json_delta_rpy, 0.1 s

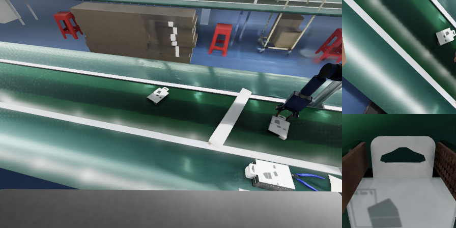R 555 -676 14, 0 0 -100, -59 -81 0, 51. L 282 482 678, 56 0 -83, 46 -83 31, 75. Base. Camera 23 -1 684, 64 0 -77, 1 -100 0

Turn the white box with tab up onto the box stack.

{"right": {"position": {"x": 0.4, "y": 0.4, "z": -0.3}, "grip": 0.60}}
